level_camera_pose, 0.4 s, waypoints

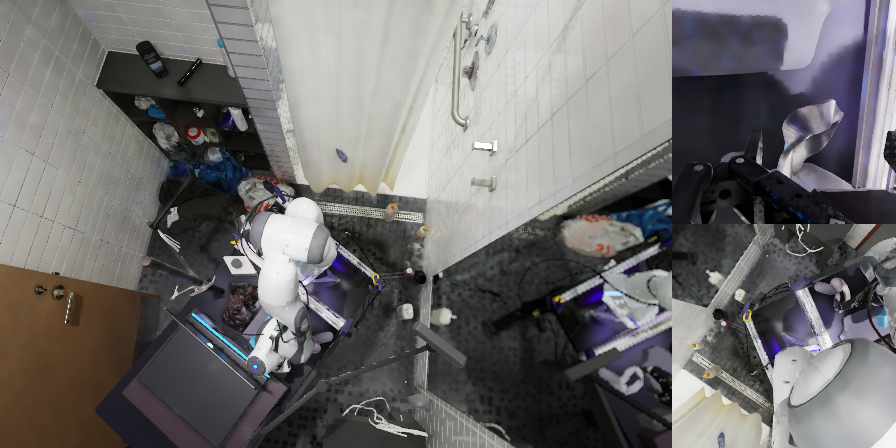R -153 1556 2, 27 91 31, 59 -41 69, 84. Camera 2084, 0 96 27, 100 0 0
R462889250527591531559459569084

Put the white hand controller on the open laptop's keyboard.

R471901250527591531559459569084
